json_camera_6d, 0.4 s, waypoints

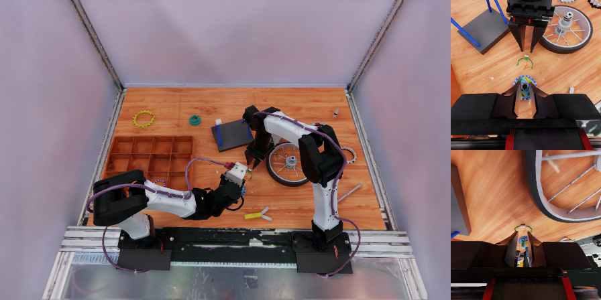R 110 55 1009, -1 57 82, 74 56 -38, 23. L 43 126 941, 46 -44 77, 86 44 -26, 22. Camera 936, -2 -51 -86
{"right": {"position": [0.110, 0.055, 1.009], "rotation": [0.677, -0.600, 0.426, 0.736, 0.559, -0.382], "gripper": 0.023}, "left": {"position": [0.043, 0.126, 0.941], "rotation": [0.225, -0.783, -0.580, 0.857, 0.442, -0.265], "gripper": 0.022}}

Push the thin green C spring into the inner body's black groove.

{"right": {"position": [0.114, 0.055, 1.021], "rotation": [0.673, -0.604, 0.428, 0.740, 0.558, -0.376], "gripper": 0.023}, "left": {"position": [0.043, 0.126, 0.941], "rotation": [0.225, -0.783, -0.580, 0.857, 0.442, -0.265], "gripper": 0.000}}
